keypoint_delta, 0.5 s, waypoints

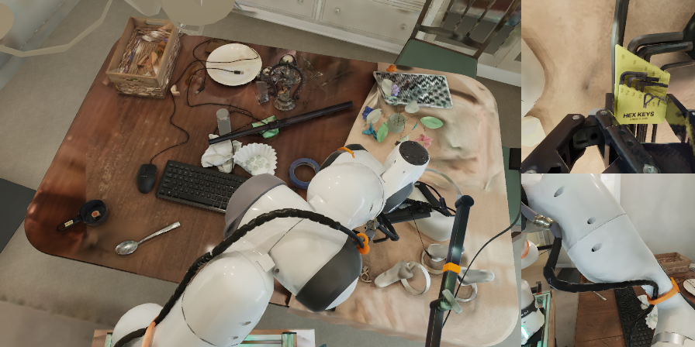R 350 1042 411, 1 100 0, -99 1 -17, 48. Camera 1130, 1 89 45, 100 -1 0

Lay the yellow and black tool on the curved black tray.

R439480426457501487535499515
